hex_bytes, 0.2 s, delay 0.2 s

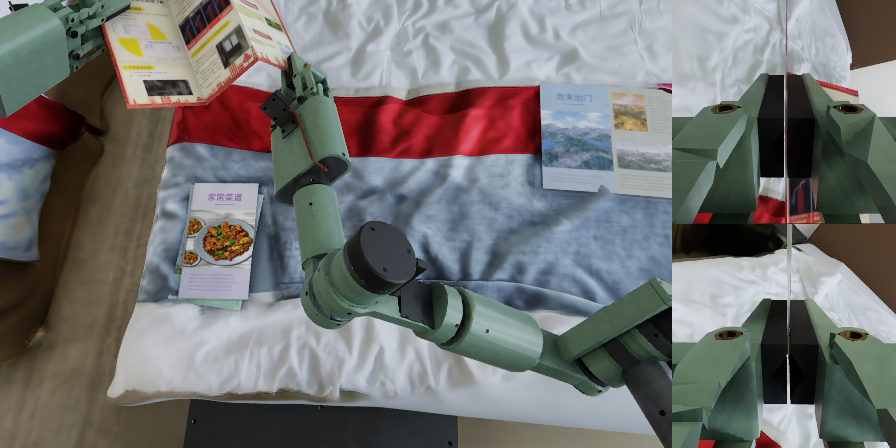R -83 479 358, -17 26 95, 74 -60 30, 1. L -311 429 423, 39 39 83, 48 -86 18, 1. Camera 734, -5 96 28, 100 6 0

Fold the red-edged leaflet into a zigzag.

97D7987797BA8226FDFFF7FD8037FF7FE7FB7FDFFF
